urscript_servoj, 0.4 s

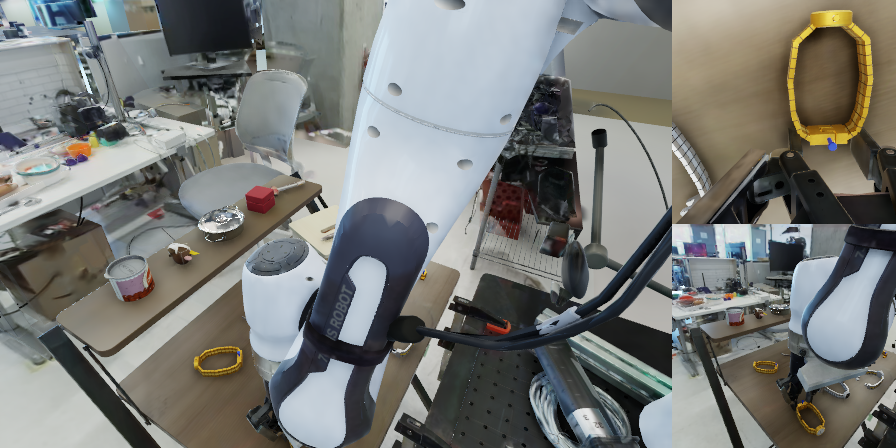R joints 27 42 -5 -125 12 168 29, 490 186 13, 0 0 -100, 29 96 0, 43. Camera 272 421 611, 43 -71 -56, -86 -52 0
servoj([0.4754, 0.7407, -0.0896, -2.1883, 0.2105, 2.9336, 0.5112])
rq_move(132)

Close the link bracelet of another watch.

servoj([0.4762, 0.7321, -0.0909, -2.1932, 0.2085, 2.9242, 0.5027])
rq_move(54)
